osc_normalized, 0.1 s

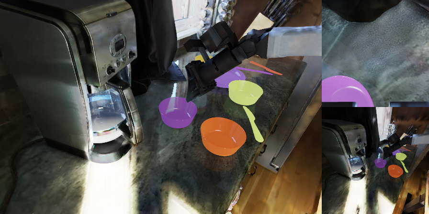R 539 92 53, 66 15 -73, -3 -97 -23, 5. Camera 271 548 411, 52 -60 -60, -75 -66 2

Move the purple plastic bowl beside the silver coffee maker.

[-0.006, -0.003, 0.041, 0.004, -0.018, 0.003, 0.30]
